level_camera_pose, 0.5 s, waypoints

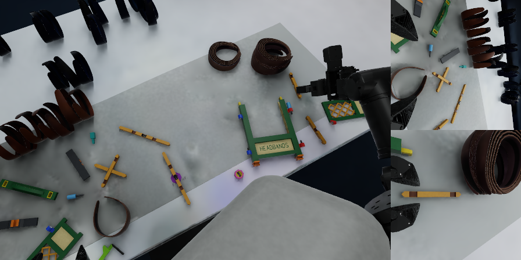R 441 825 521, -9 87 49, 98 0 19, 30. L -328 647 -49, -14 59 80, 98 0 18, 92. Camera 872, 0 93 38, 100 0 0
R610706380491587549598500519030 L418662238486559580598500518092

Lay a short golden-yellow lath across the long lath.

R609714384490587549598500519030
